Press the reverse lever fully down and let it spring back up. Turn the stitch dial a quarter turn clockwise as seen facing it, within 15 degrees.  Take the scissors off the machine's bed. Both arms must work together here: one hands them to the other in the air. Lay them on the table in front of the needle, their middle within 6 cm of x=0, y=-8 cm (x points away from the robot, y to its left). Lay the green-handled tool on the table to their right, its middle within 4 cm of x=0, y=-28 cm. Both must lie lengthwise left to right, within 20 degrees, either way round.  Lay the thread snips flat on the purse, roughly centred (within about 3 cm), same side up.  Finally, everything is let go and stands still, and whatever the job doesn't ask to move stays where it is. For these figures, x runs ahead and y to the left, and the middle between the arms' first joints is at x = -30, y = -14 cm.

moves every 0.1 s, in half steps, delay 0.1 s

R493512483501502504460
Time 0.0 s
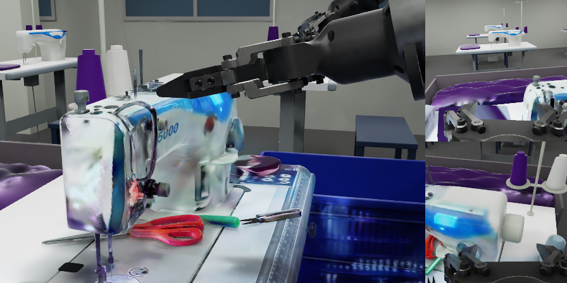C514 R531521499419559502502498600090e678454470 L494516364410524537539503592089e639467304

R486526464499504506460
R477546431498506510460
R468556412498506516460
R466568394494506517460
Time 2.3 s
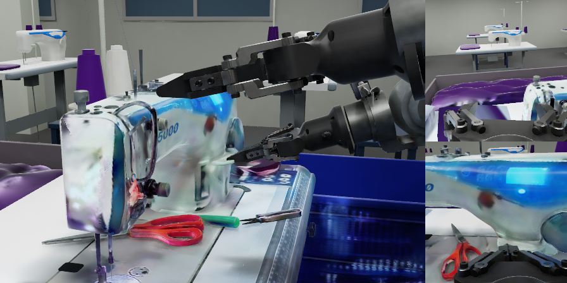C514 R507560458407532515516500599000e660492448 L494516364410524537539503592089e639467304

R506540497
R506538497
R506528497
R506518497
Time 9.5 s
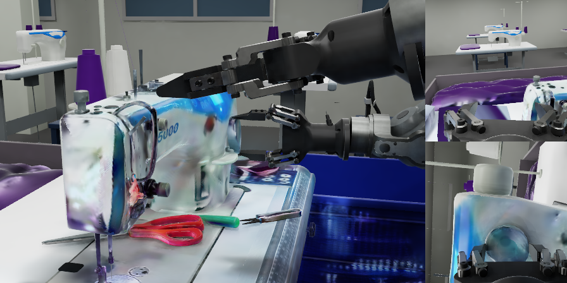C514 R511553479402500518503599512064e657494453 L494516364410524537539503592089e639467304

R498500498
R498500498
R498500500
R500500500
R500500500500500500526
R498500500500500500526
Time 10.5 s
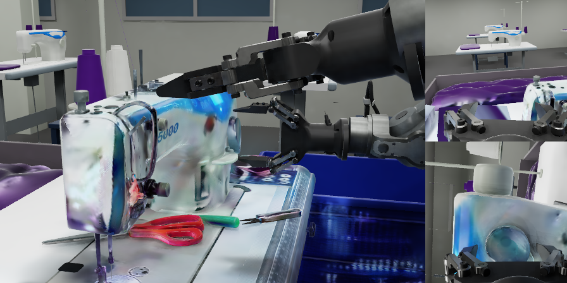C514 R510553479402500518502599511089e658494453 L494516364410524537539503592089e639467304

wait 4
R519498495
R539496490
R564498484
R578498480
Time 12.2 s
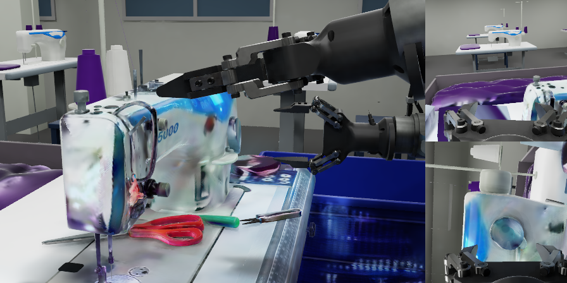C514 R527552474402501518503599511089e667484453 L494516364410524537539503592089e639467304

R503506493523488492460
R506512489537480488462
R508514489548472485481
R510516488554468480492
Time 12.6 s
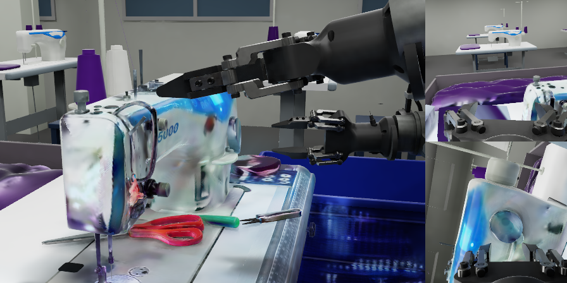C514 R528553472400504508507595532045e667482457 L494516364410524537539503592089e639467304

R512516488558468479500e513468545
R512514486558468481500e511468535
R511514492556470481500
R510514488556468481500
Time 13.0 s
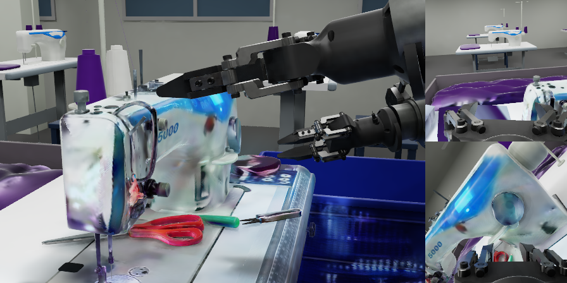C514 R530557468403520490508572569041e669476467 L494516364410524537539503592089e639467304

R510512486558466481500
R512512486558466481500e504466540
R510512484556466481500e503470532
R510512486554468482500
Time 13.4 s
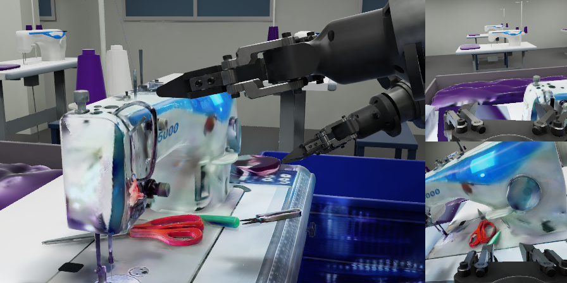C514 R533562465412543479493532594041e670469478 L494516364410524537539503592089e639467304

R508512485556468481500
R506528471545464479500
R503542453535462475500
R496542460521470479500e466532529
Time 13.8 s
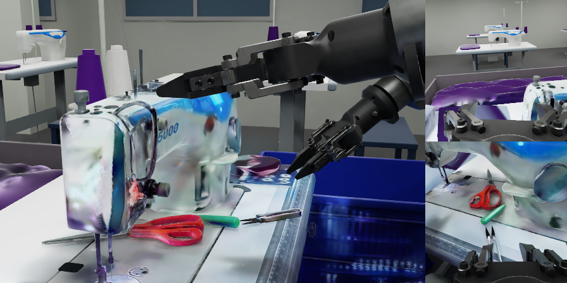C514 R536568461425563478475504597041e668467485 L494516364410524537539503592089e639467304

R489530465508478487500e473538510
R492516485503490493500
R494506499
R500504502
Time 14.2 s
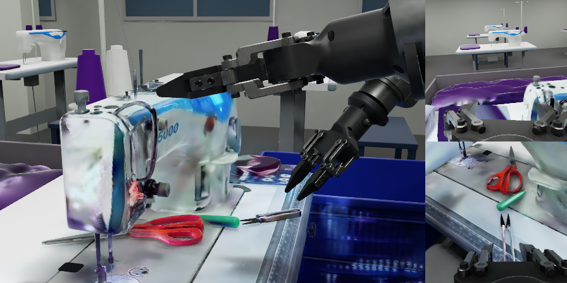C514 R534573455434570473463501593041e663472489 L494516364410524537539503592089e639467304

hold
R502504502
R502504502
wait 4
R490512500500494500500
R477524497500488500500
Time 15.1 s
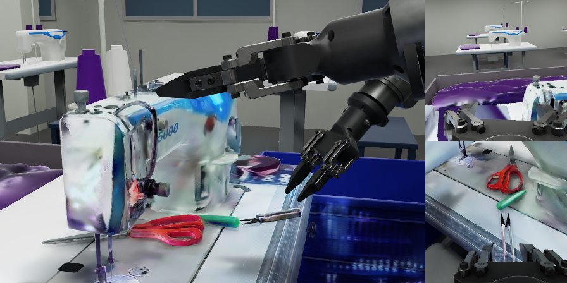C514 R534574455435571472462501592041e662473489 L494516364410524537539503592089e639467304

R472524500502490502500e480540491
R474518500502494502500e490538473
R479516497
R481516497
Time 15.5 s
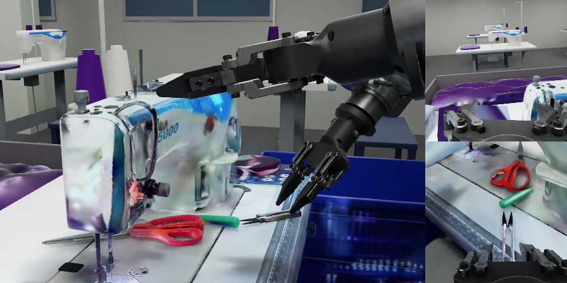C514 R530578454437571469456500590041e659479488 L494516364410524537539503592089e639467304

R487516492
R487516492e500532458
R491508495e504524459
R492500501
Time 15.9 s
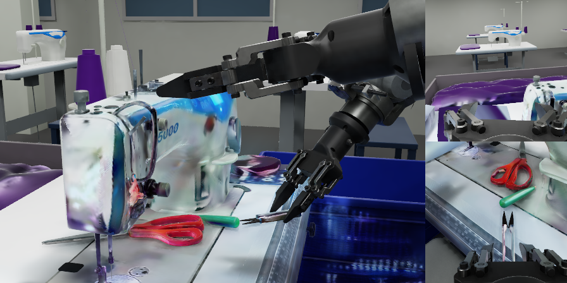C514 R528582453437571469455500589041e657483484 L494516364410524537539503592089e639467304

R496498503
hold
hold
hold
R500500500500500500460
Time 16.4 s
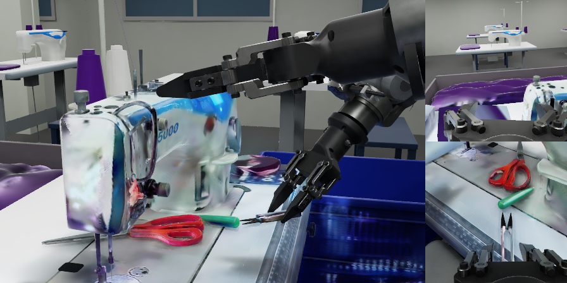C514 R528582453437571469456500590041e658484482 L494516364410524537539503592089e639467304

R500500500500500500460
R500500500500500500472
R500500500500500500488
R500500500500500500488
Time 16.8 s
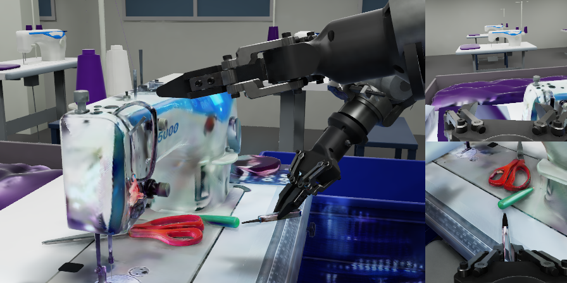C514 R528582453437571469456500590013e658484482 L494516364410524537539503592089e639467304

R500500500500500500488
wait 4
R503480508
R506462515500498500490
R509448535500494500490
R512448555500492500490e514460528
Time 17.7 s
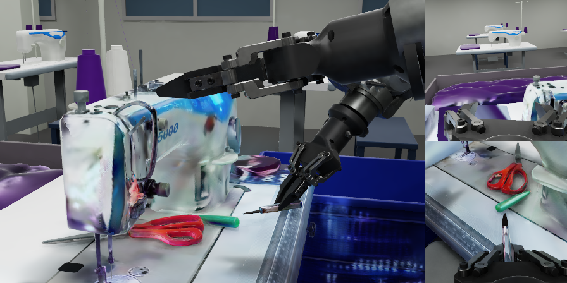C514 R528577455437571468456501590013e659481484 L494516364410524537539503592089e639467304

R514446591502490502490e510452541
R515446615500490502490
R516468635504488499490
R516490643504486499490
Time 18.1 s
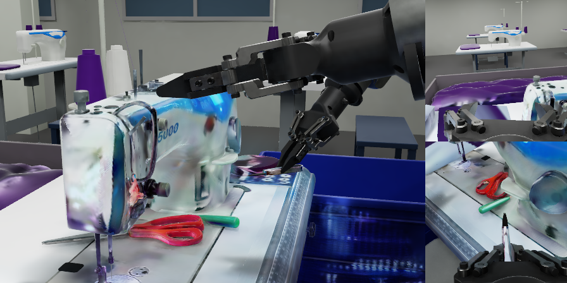C514 R532566476439570462448502586013e659472493 L494516364410524537539503592089e639467304

R510506644504486499490
R504516647504488499490
R481516638504488499490
R464518635504490499490
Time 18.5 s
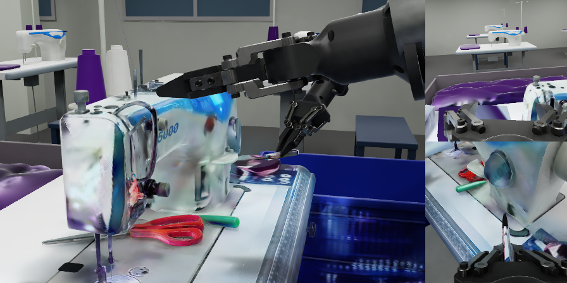C514 R533569503444570457440502580013e651469505 L494516364410524537539503592089e639467304

R459516603502492502490
R463518578502494500490
R472518545
R478516530502496502490
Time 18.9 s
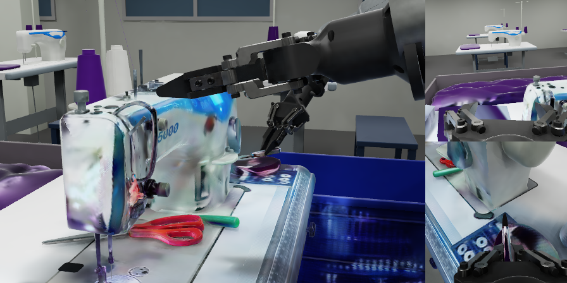C514 R527572519446571455437501577013e639472513 L494516364410524537539503592089e639467304

R488520516
R490522516
R493512507
R496504501
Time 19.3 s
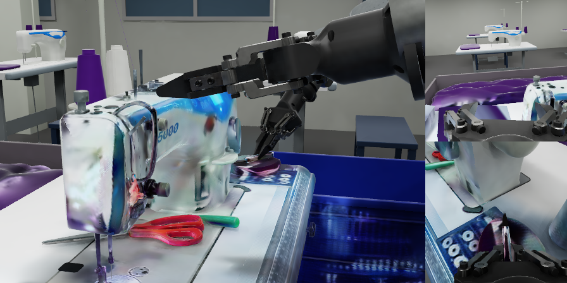C514 R525576522446571454436500576013e634475514 L494516364410524537539503592089e639467304

hold
hold
hold
R500500498500498500532
R500500498500498500532
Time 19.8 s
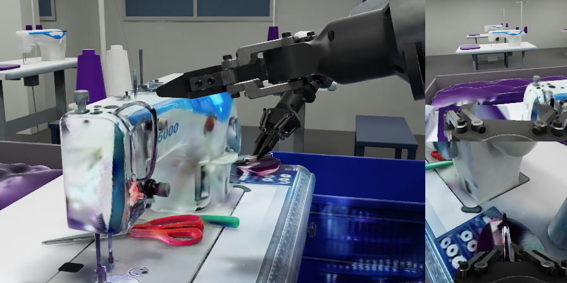C514 R525576522446571454435500576017e634475514 L494516364410524537539503592089e639467304

R500500500500498500526
R502500500500500500508
hold
hold
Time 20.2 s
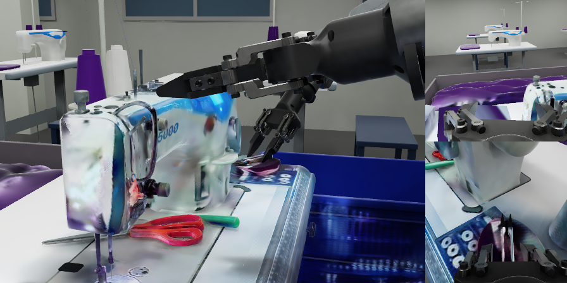C514 R525576522446571454435500576043e633475514 L494516364410524537539503592089e639467304

hold
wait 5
R511482508
R521464517
R536458495
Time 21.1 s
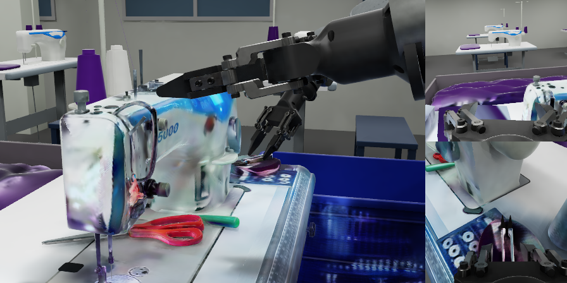C514 R526572523446570454435500576043e637473514 L494516364410524537539503592089e639467304

R544458467
R548470418
R545480386
R541490370
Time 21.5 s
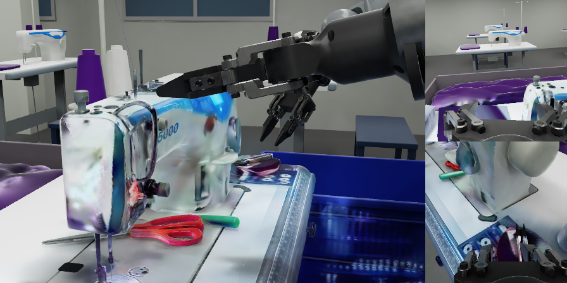C514 R532566514446571455435499576043e645466512 L494516364410524537539503592089e639467304

R530496376
R518496406
R514496431
R509500466
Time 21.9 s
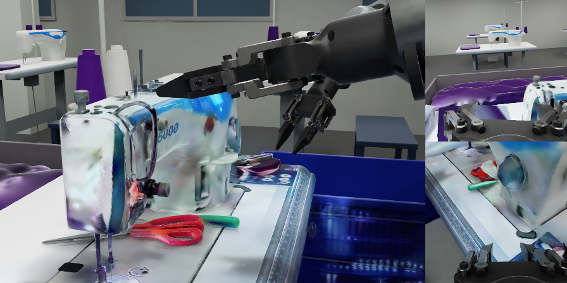C514 R537564493446571454435500576043e655464505 L494516364410524537539503592089e639467304

R504502487
hold
hold
R500500502e497494507
R497496509504498501500e493476521
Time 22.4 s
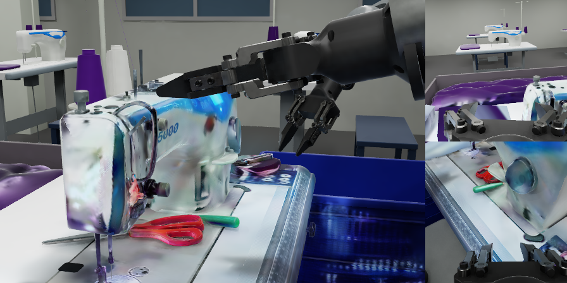C514 R537564490446570454435500576043e655462505 L494516364410524537539503592089e639467304

R492490513510496500500e484450541
R485484508512496502500e469428559
R477482497513494504500e450412572
R478486477512490502500e427406582
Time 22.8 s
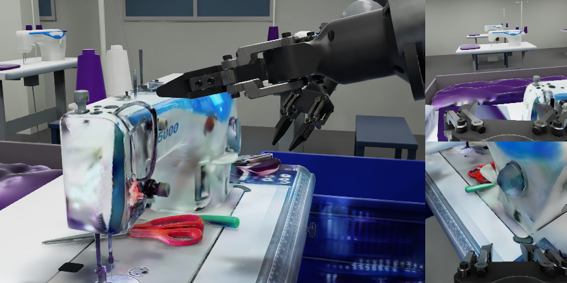C514 R534562493444572459435493576043e651454512 L494516364410524537539503592089e639467304

R474490451508488501500e403408583
R476496421502486502500e380420579
R482506396498488500500e365438569
R495516375493490497500e353460557
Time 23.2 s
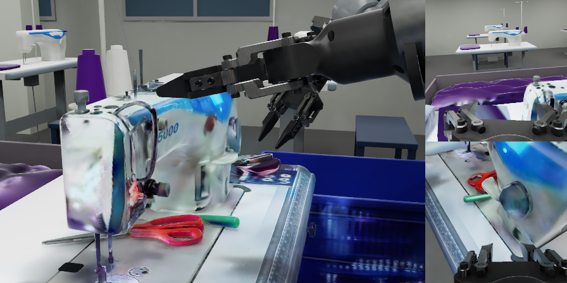C514 R526559482443572461433486573043e629437528 L494516364410524537539503592089e639467304

R509522361489490494500e351484543
R523526359486494490500e359504528
R532524366486496490500e373520515
R537520381487496492500e394526506
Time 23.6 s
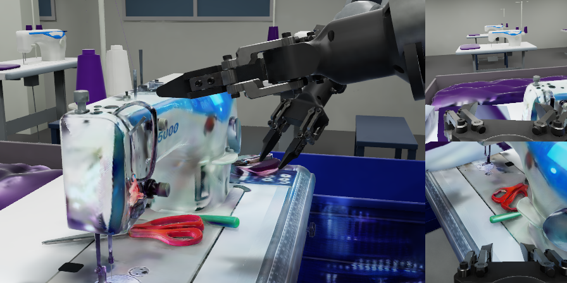C514 R527563458446571455432494573043e604435535 L494516364410524537539503592089e639467304

R535516408489498492500e421526500
R525510442493498493500e453518497
R512502472e480508499
R501500492
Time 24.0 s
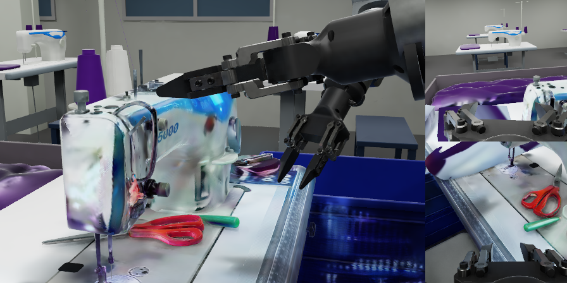C514 R532565446449571451431500572043e592439535 L494516364410524537539503592089e639467304

hold
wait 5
R487506494500510502500
R474510486498520502500
R460518466494532503500
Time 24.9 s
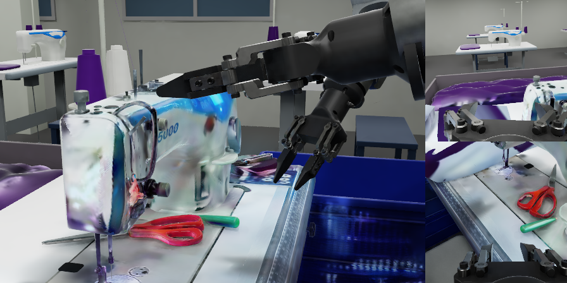C514 R529566447445570455436499577043e588441534 L494516364410524537539503592089e639467304

R447526456495542505500
R441532444495544505500
R432532441493546505500
R422530453493544505500
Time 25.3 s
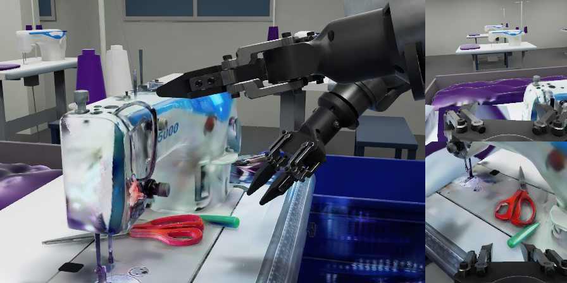C514 R516571443430567475465498594043e572457528 L494516364410524537539503592089e639467304

R416528464494542503500
R428518479496532503500
R444510480497520505500
R472506492500510502500
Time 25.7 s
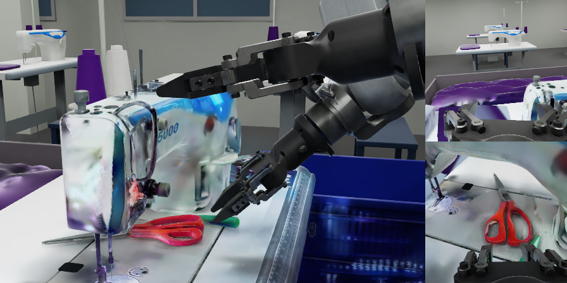C514 R501576439424565494492500600043e560473516 L494516364410524537539503592089e639467304

R491502493
hold
hold
hold
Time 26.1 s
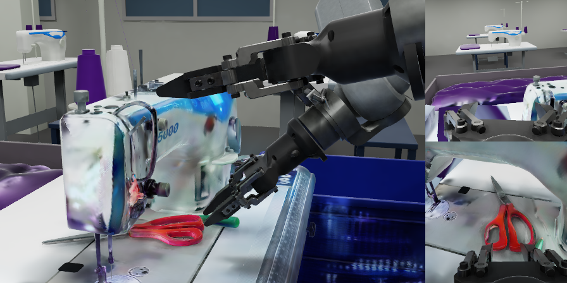C514 R499576438423564496495500600043e559475514 L494516364410524537539503592089e639467304

hold
R482502501500496500500
R466506501500494500500
R452504505500494502500
R454506503500494502500
R464508501
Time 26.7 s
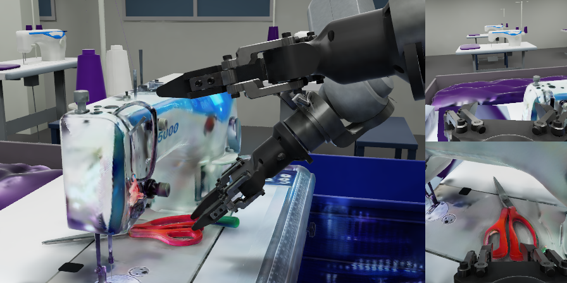C514 R493578438424565492491501600043e557474514 L494516364410524537539503592089e639467304

R474512502
R482514499
R484516498
R491510495
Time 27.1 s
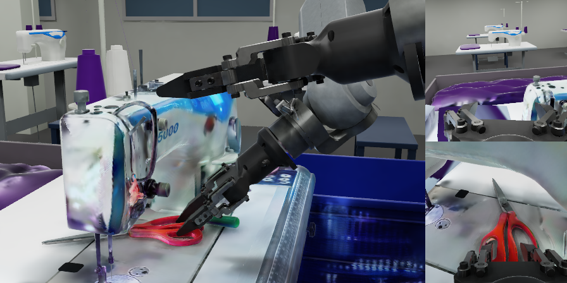C514 R488581438424564492490500599043e556474513 L494516364410524537539503592089e639467304

R497502496
hold
hold
hold
R500500500500500500460
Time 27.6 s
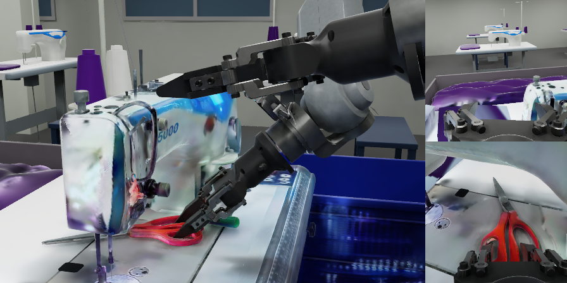C514 R487581438424564492490500599043e555474512 L494516364410524537539503592089e639467304

R500500500500500500460
R500500500500500500469
R500500500500500500470
R500500500500500500470
R500500500500500500470
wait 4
R506486497 L505510505497508496468
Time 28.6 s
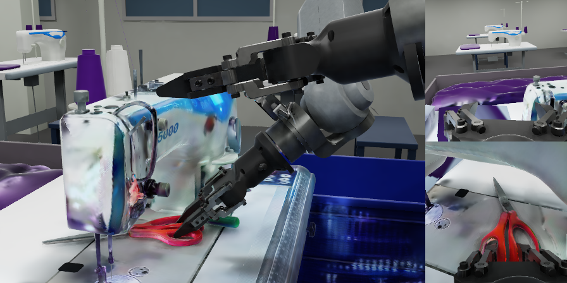C514 R487581438424564492490500599031e555474513 L494516364410524537539503592089e638467303

R510472497500496500490 L507518509495516493468
R531466489500486500490 L514532512488528490478
R547468487500480500490 L519544517486536486494e443490420
R574478495500468500490 L521550517483540484500e430492414
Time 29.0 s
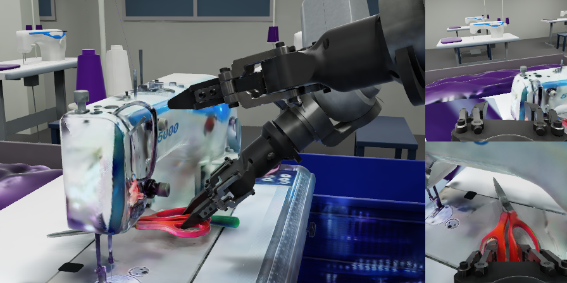C514 R492577436424564487483500599031e557471516 L497521367419532549553504585059e633466296

R590484505500458500490 L521552519483542484500
R591494525502456498490 L519552519483542484500
R579494528502454500490 L519552519483544484500
R558490522504454501490 L519550519483544484500
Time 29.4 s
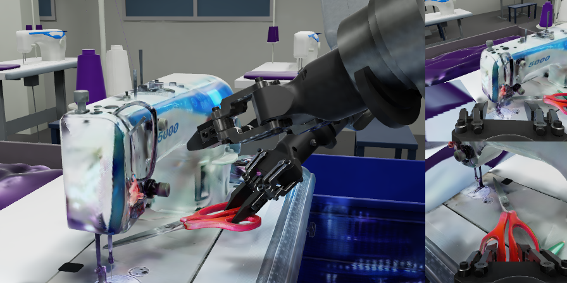C514 R509574433433564462453502588031e565460524 L503531373442547567577504564058e616466280

R548490511504456501490 L517552518481544485500
R531482491502456502490 L519550530484544488500
R523478478502454502490 L516548538486544490500
R512472470503456504490 L516546552487548494500
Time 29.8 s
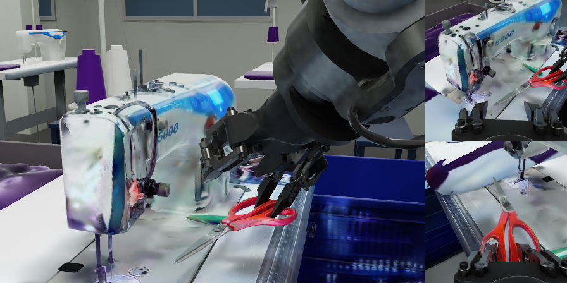C514 R521571431450564442425502566031e570450529 L508541378471560575594501535058e593469270

R507474469502460502490 L512542563488548500500
R504480473500472502490 L511540569490548500500
R497486482501482504490 L513540573492548499500
R501496494500490500490 L506536568492544501500
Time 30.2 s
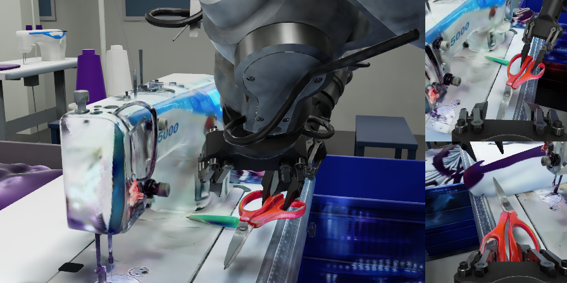C514 R523567424465564432411501546031e566444529 L512550391500567575600501500058e569479272

L508534564492540499500
L503524546494528499500
L499516531496520501500
L500510512498510500500
